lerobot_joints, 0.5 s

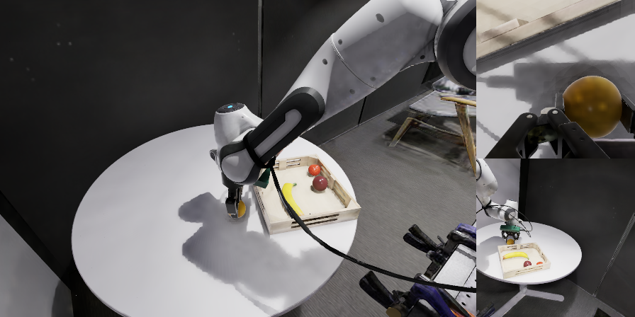R joints 19 56 1 -84 -1 140 -21, 661 241 25, -1 0 -100, -68 73 0, 57. Camera 220 526 585, 68 -46 -57, -59 -81 -4
{"j1.pos": 19.0, "j2.pos": 56.2, "j3.pos": 0.9, "j4.pos": -84.3, "j5.pos": -1.4, "j6.pos": 140.1, "j7.pos": -21.4, "grip.pos": 65}

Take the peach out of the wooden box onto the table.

{"j1.pos": 18.9, "j2.pos": 55.7, "j3.pos": 1.0, "j4.pos": -84.8, "j5.pos": -1.5, "j6.pos": 140.1, "j7.pos": -22.0, "grip.pos": 87}
